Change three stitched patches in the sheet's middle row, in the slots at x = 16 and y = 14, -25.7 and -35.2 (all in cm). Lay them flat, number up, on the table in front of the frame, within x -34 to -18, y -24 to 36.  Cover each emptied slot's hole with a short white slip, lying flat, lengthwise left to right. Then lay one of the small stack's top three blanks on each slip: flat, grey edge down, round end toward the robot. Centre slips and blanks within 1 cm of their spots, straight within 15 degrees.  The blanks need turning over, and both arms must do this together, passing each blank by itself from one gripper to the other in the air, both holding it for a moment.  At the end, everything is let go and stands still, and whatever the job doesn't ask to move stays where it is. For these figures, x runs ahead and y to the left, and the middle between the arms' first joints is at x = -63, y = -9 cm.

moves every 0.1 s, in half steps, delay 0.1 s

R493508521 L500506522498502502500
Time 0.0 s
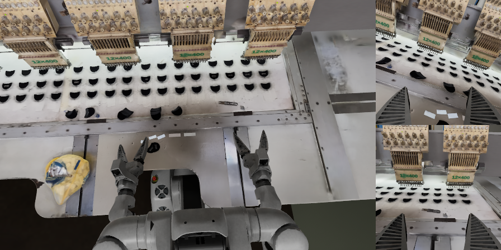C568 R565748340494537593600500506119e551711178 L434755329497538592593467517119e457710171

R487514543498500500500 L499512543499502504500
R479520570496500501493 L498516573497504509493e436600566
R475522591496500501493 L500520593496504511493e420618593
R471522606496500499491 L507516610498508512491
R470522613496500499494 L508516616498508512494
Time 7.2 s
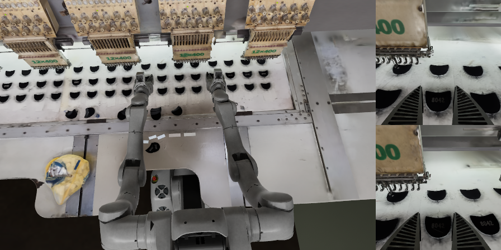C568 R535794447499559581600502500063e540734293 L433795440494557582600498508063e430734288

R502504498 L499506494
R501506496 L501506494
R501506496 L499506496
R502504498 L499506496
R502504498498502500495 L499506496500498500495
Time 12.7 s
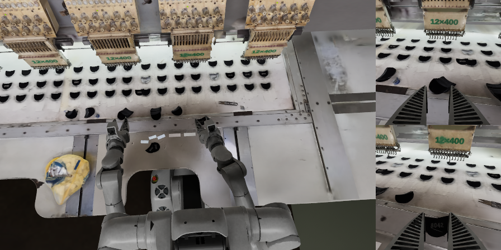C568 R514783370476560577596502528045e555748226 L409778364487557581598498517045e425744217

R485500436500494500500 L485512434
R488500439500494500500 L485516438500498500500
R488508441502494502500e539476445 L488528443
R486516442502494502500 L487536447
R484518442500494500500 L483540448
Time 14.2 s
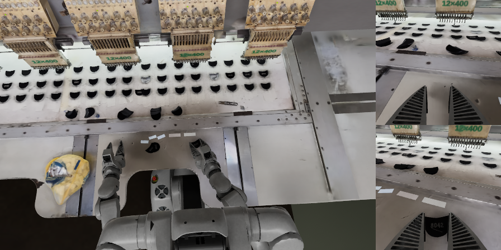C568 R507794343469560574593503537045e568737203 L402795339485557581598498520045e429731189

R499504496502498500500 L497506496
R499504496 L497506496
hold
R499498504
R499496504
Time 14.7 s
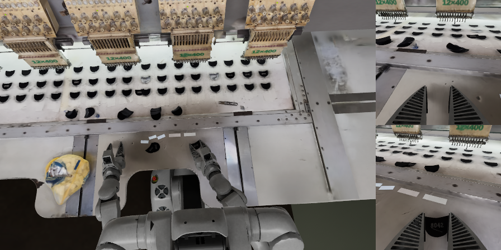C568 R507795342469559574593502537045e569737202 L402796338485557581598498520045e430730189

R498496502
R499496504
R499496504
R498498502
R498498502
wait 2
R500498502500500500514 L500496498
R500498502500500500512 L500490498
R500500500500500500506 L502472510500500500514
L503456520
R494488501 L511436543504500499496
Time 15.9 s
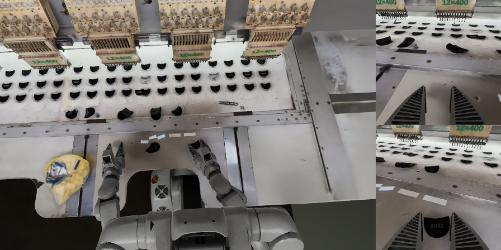C568 R506795343469559574593502537056e569737202 L402794338485558580598498519054e429731190

R486476502 L516424558504502499495
R469462509 L522430580
R454454514 L524440593504504499500
R435460521504500501500 L532454602504506499500
R421472526 L530468606504506499500
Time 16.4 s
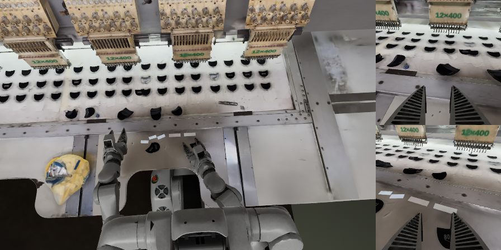C568 R497788343468559574592503538056e563739205 L408781354488558581598497517050e426740206

R417488526504500501505 L526480605504504499506
R416492529504500501505 L524484605504504499506
R418498528504500501505 L522486604502504500506
R418500528 L520486604
R454498518e471506523 L509486565502500502505e490502561
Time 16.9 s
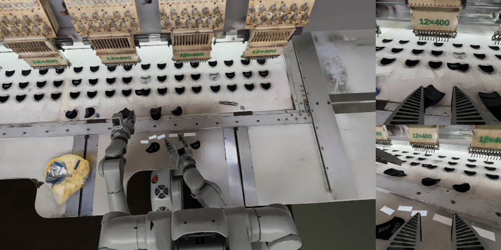C568 R475786348466557575592502540061e552743214 L417780379493558581599495512056e423747231

R488494510e501508516 L498486527e489498518
R475506510 L508492545502502500500
R477508508e499506518 L512494545e496498537
R465508510502500502500 L515486564504502499500
R477506508e499506516 L510490547e496496539
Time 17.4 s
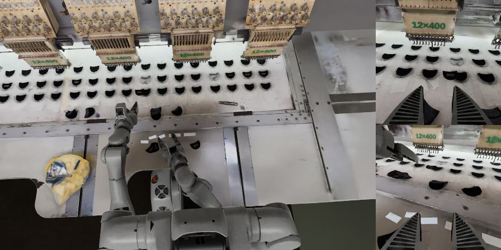C568 R467788350466556575592502539062e547745219 L420780390494558581599495511059e422747244

R477514508 L511488563504502499500
R475524510 L520498582
R477526506500500502500 L521504588504502499505
R485520505 L513510577504502501505
R492510501 L510520557
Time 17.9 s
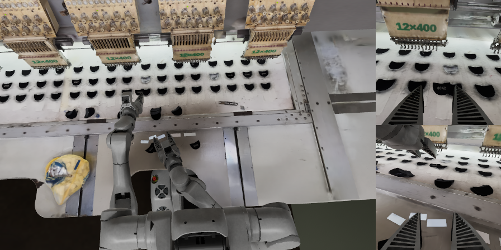C568 R462793351466555576592502540062e546746222 L425783406497558581599494508062e422745257

R496502501 L505524542
L503520528
L502514522
L500502514
L499494508
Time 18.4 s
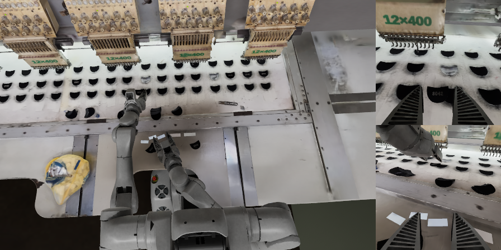C568 R461793352466555576592502540062e546746222 L427790413497558582600494508063e422744263

L497492509
L497492507
L499490506
L499492504
L499494504
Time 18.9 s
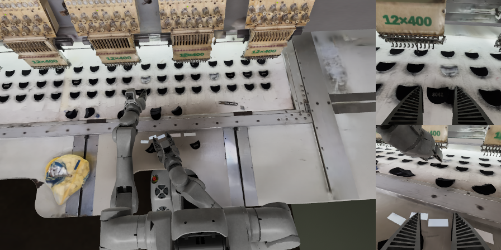C568 R461793352466555576592503540062e546746222 L427790413497557582600494508063e422744263

L498496502
hold
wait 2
L498504511
L497510521500498500500
L498510514
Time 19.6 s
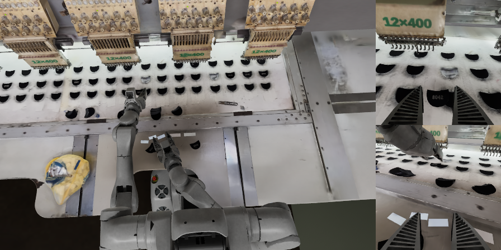C568 R461793352466555576592503540062e546746222 L426790415497557582599494508063e422744264

L500510510500496498500
L497516509
L497516509
L497510505
L500510502
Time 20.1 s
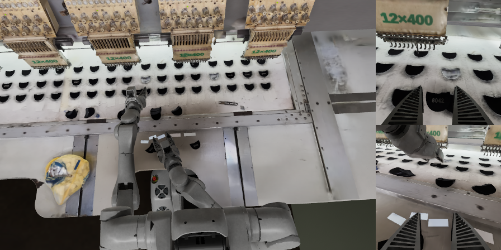C568 R461793352466555576592503540062e546746222 L426792418495557582599494510063e423743266

L500512500
L500512500
L502510500
L502510498
L500508498
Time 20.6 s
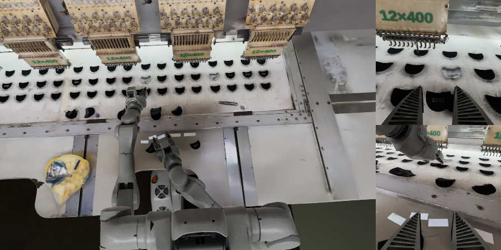C568 R461793352466555576592503540062e546746222 L426793418495557582599494510063e423743266

L502508498
L502510498
L500510498
L500510498
L502508498
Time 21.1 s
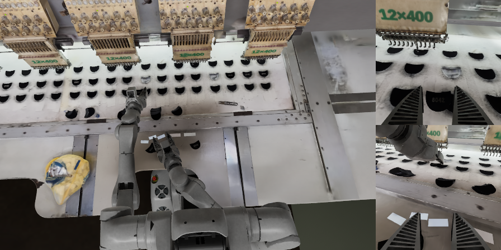C568 R461793352466555576592503540062e546746222 L426794418495556582599494510063e423743266

L502506498
L501506496
L501506496500500500495
L502506498500500500495
L502506498500500500495
L502506498500500500495
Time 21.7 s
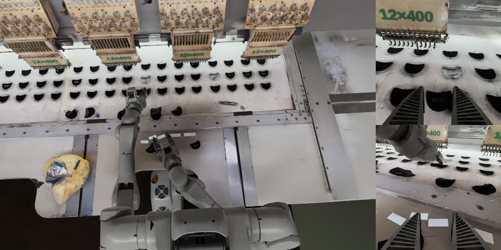C568 R461793352466555576592503540062e546746222 L426794418495556583599494510058e423743266

L502504498498500500495
L502504498498500500495
L504504497498500500495
L504504497500500500495
L506504497500500498495
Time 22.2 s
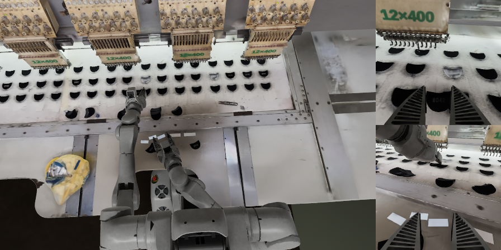C568 R461793352466555576592503540062e546746222 L425794418494556583599494511049e424743266

L506504497500500498495
L506504497498502498495
L506504497498502498495
L506504497498500498495
L506504497500500498509
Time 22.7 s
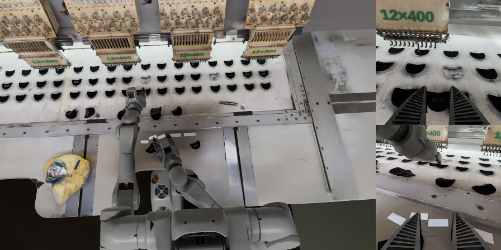C568 R461793352466555576592503540062e546746222 L425794418494556583599494511046e424743266

L506504497
L506504497
L506504497
L506504497
L506504497
L506504497
L506504497
L506498497
L506494497
L500476490
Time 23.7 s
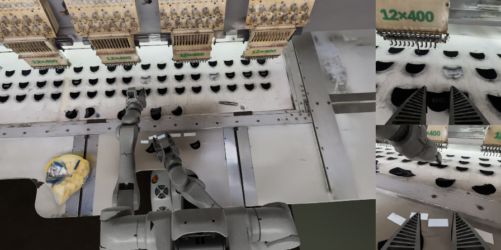C568 R461793352466555576592503540062e546746222 L426794418494556583599494511046e424744266

L495460481
L487444460
L482436442498498502500
L479452435
L481468434500498500500
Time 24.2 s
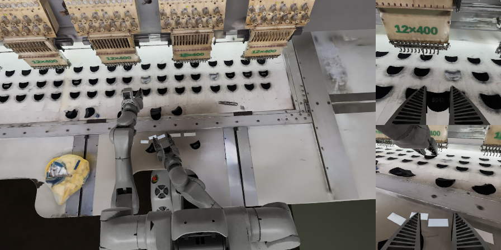C568 R461793352466555576592503540062e546746222 L423782409494556582599494511046e423745260

L481480438
L483490436498498502500
L480496430
L480500432498496500500
L482504432
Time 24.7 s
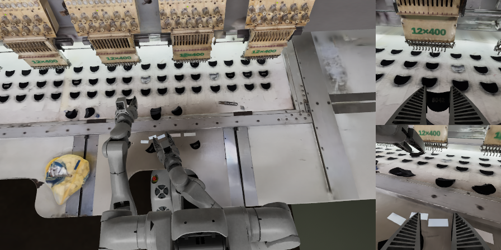C568 R461793352466555576592503540062e546746222 L418777394492556582599496513046e422747247

L484504428e488496427
L484506432500498500500e486492427
L478504433
L480500430500498502500
L485500436
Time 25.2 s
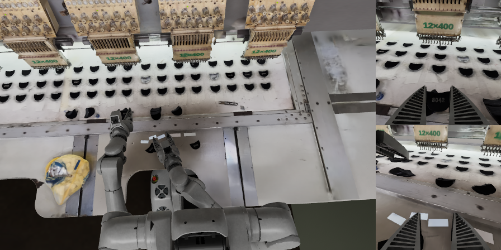C568 R461793352466555576592503540062e546746222 L413778377489557582599496516046e420746230

L485502436500498500500
L482500432
L487502435500498500500
L487510435
L485514434e492460418
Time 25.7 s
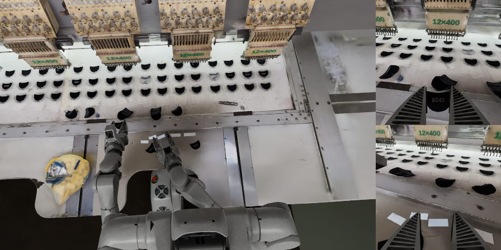C568 R461793352466555576592503540062e546746222 L408778361487557582598497518046e421741212

L485516436498498500500e493458424
L484530440
L485538446
L483540448500498502500
L488526467
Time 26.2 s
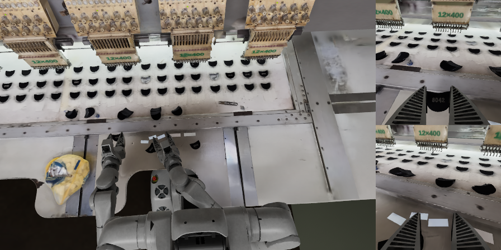C568 R461793352466555576592503540062e546746222 L404784346486556581598497519046e421732196

L494526477
L493526483
L493528483
L496522487
L496516489
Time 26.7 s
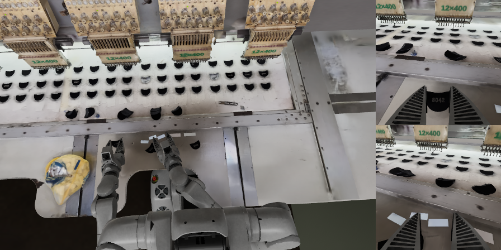C568 R461793352466555576592503540062e546746222 L403791341486557581598497519046e422728190

L496512490
L497510492
L497508494
L497508494
L497508494
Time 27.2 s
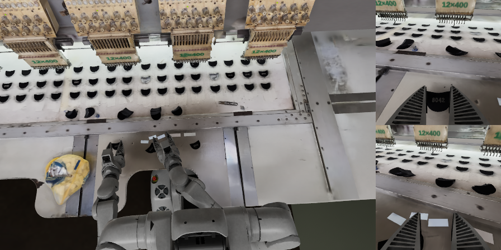C568 R461793352466555576592503540062e546746222 L402794339486557581598497519046e422727188

L497508494
L498504498
hold
hold
hold
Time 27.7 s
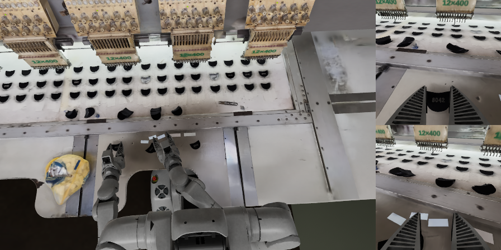C568 R461793352466555576592503540062e546746222 L402796338486557581598497519046e422727188

L498498500500500502514
L498498500500500502510
L498498500500498500505
hold
hold
hold
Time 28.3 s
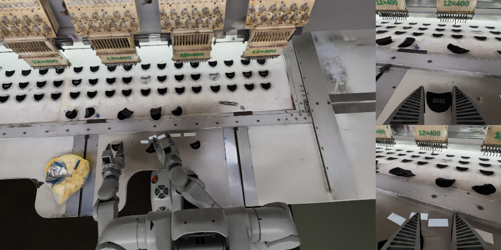C568 R461793352466555576592503540062e546746222 L401796338485557581598498520056e423727188

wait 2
L500486502
L500474502
L490462500
L484458499
L486466498
L490474502
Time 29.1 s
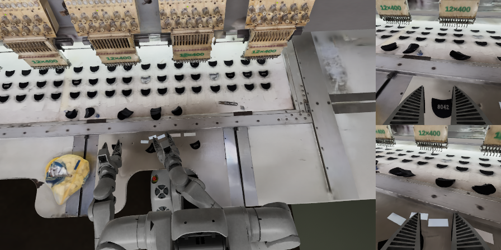C568 R461793352466555576592503540062e546746222 L399788338484557581598498521056e422726187

L496486503
L500494502
L502498502
hold
hold
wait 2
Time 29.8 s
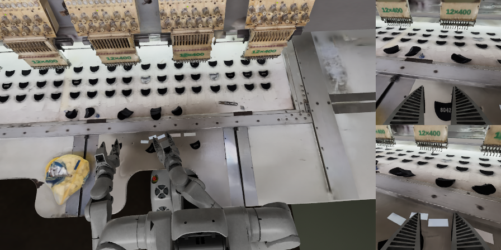C568 R461793352466555576592503540062e546746222 L398786338484557581598498520056e422726187

hold
hold
R500500500502498500467
R500500500502498500467
R500500498500500500486
hold
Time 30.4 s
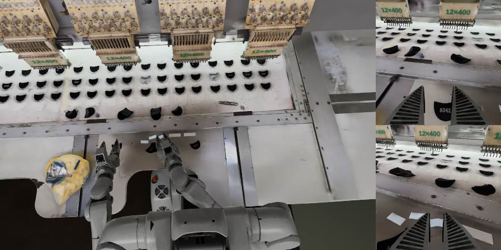C568 R461793352465555576592502540026e546746222 L398786338485557581598498520056e421726187

hold
hold
hold
R504504499
R506504499
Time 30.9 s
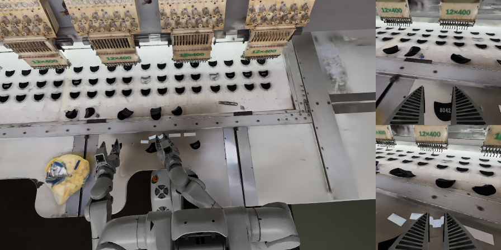C568 R461793352465555576592503540028e546746222 L398785338485557581598498520056e421726187

R506506501
R504508501
R503506504
R503506504
R503504504
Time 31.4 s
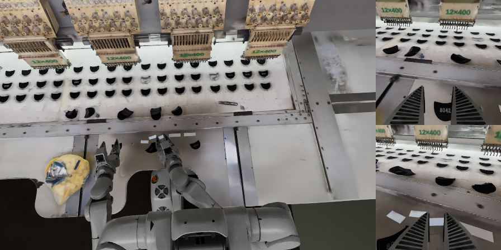C568 R461795351465555576592502540028e546746222 L398785338485557581598498520056e421726187

R503504504
R502504502
R502506502
R502506502
R500500500
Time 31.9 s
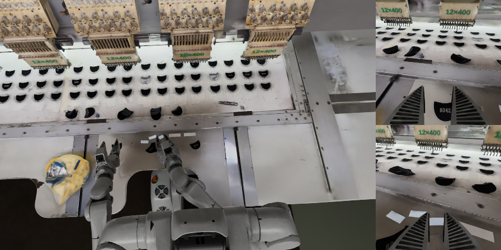C568 R461795351465555576592502540028e546746222 L398785338485557581598498520056e421726187

hold
hold
hold
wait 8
R500502500500500500495
R500502500500500500495
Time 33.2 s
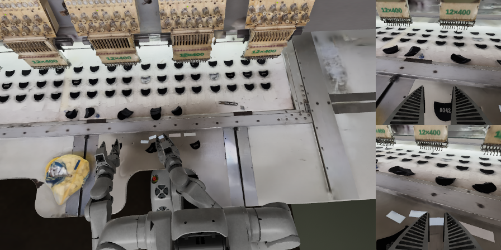C568 R461795351465555576592503540027e546746222 L398785338485557581598498520056e421726187

R500500500500500500495
R500500500500500500495
R500502500500500500495
R500502500500500500495
R500500500500500500495
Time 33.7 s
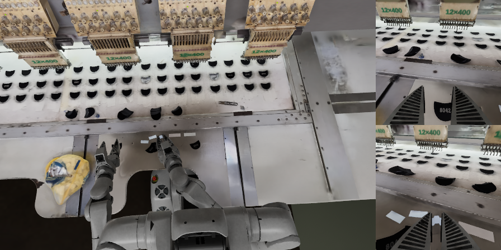C568 R461795351465555576592503540017e546746222 L398785338485557581598498520056e421726187

R500500500500500500495
R500500500500500500495
R500500500500500500495
R500500500500500500495
R500500500500500500495
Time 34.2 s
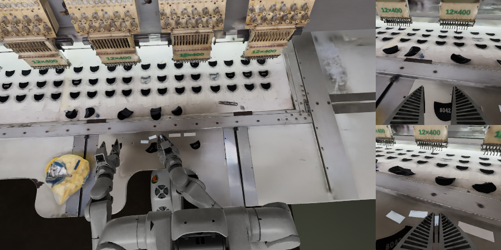C568 R461795351465555576592503540008e546746222 L398785338485557581598498520056e421726187

R500500500500500500495
R500500500500500500495
R500490498500500500509
R500478498
R500482498e507502503 Le498498500
R497466496
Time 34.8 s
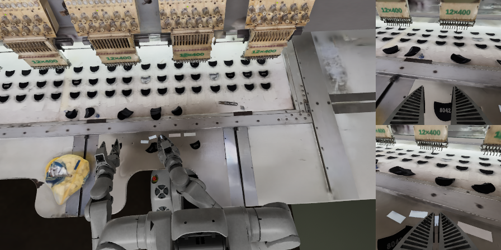C568 R462794351466555576592503540008e546746222 L398785338485557581598498520056e421726187

R497450492
R497462496
R498484498
R498494500
R498492500
